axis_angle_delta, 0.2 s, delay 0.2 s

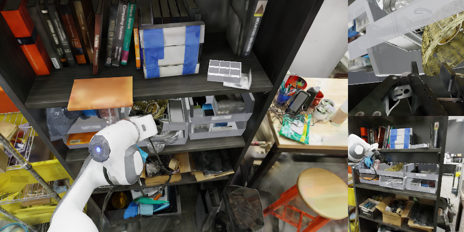R 523 146 372, 80 -24 -56, 39 91 17, 37. Camera -16 3 1053, 63 8 -77, 13 -99 1

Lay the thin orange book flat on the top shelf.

position: 0.5 0.1 0.5; rotation: -0.33 -0.88 -0.34 0.8; gripper: 3.7
